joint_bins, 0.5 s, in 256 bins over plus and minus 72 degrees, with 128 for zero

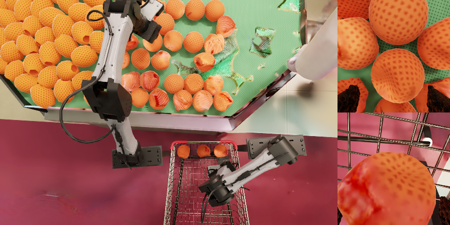R joints 121 199 76 35 -8 26, -116 -123 -453, -12 -5 -99, 99 10 -12, 93. L joints -13 121 119 -71 4 26, 458 163 157, 26 -13 -96, -62 -78 -6, 67. Camera 15 30 896, 17 11 -98, -7 -99 -12

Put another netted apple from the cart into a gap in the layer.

128 128 128 128 128 128 255 128 135 128 128 128 128 125
